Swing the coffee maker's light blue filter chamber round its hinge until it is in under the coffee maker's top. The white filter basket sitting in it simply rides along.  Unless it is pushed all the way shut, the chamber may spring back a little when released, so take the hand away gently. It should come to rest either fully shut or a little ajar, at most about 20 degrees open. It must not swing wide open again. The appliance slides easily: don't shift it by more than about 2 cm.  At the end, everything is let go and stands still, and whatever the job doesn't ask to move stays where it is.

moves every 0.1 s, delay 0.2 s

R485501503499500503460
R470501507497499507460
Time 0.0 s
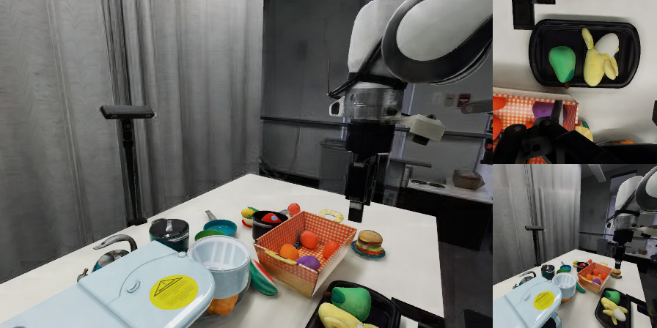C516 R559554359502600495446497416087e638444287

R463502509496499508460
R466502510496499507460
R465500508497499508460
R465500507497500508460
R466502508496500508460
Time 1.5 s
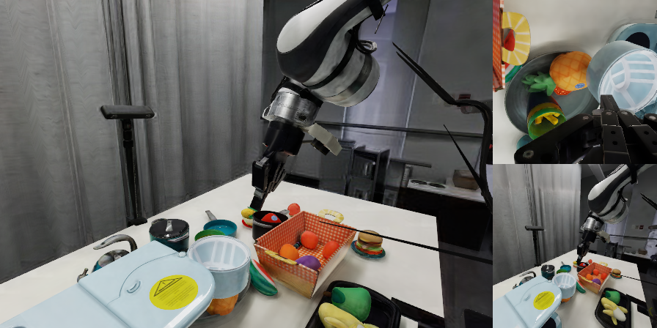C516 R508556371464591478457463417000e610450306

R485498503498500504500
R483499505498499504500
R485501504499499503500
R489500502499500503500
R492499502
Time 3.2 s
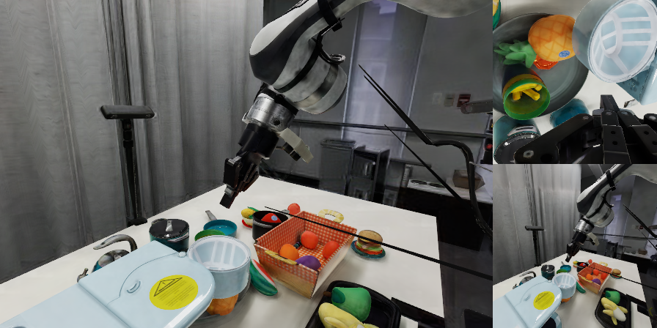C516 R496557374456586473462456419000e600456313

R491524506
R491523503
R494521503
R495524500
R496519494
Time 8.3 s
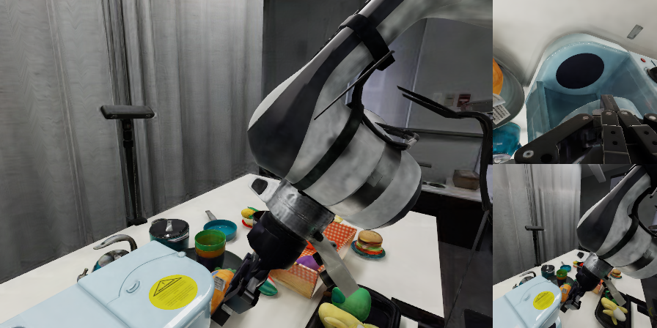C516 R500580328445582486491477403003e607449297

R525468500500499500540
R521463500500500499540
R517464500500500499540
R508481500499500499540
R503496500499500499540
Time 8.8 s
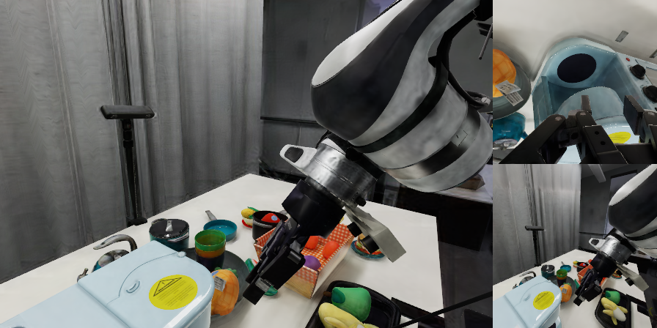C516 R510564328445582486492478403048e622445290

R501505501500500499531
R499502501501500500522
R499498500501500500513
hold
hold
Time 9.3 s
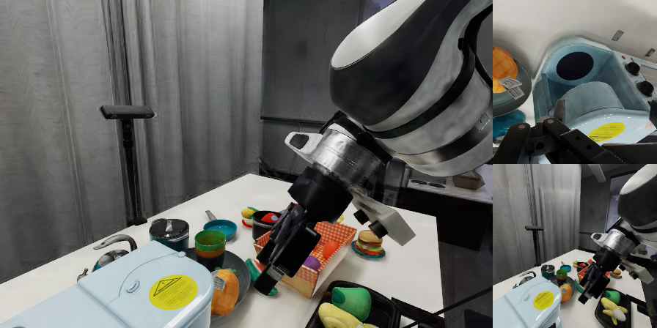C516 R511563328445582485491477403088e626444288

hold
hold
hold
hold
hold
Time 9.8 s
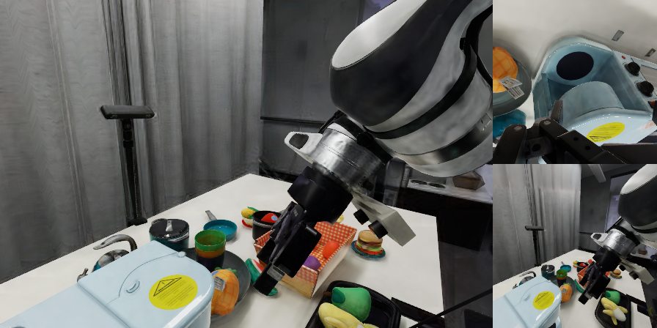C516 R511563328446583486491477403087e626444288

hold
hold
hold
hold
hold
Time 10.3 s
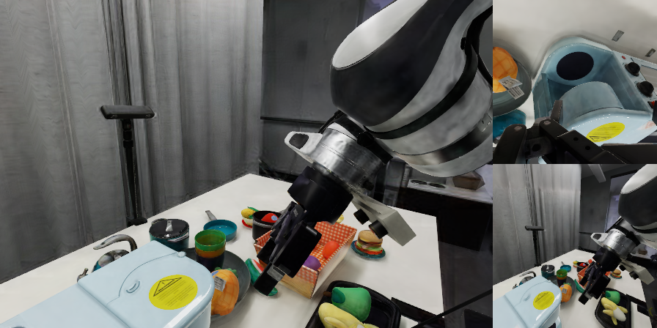C516 R511563328446583486491477403087e626444288

hold
hold
hold
hold
hold
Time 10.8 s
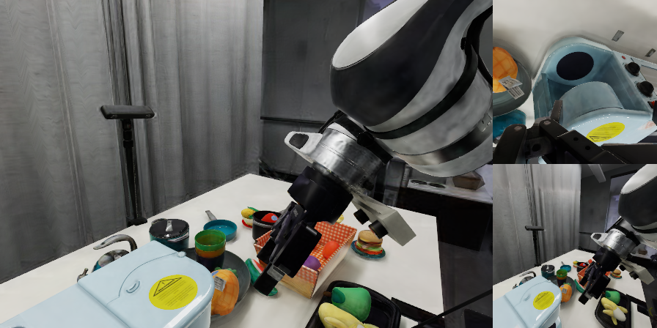C516 R511563328446583486491477403087e626444288

done
